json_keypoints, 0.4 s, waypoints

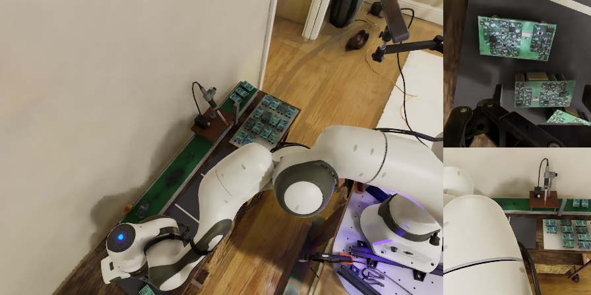R 566 502 21, -4 17 -98, -98 -22 1, 88. Camera 311 430 993, 27 -43 -86, -85 -53 0
{"arm": {"points": [571.7, 482.4, 139.3, 619.1, 514.2, 20.7, 513.7, 490.8, 21.5]}}

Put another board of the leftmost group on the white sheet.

{"arm": {"points": [571.5, 482.3, 140.1, 617.0, 513.4, 21.5, 515.4, 491.1, 22.2]}}
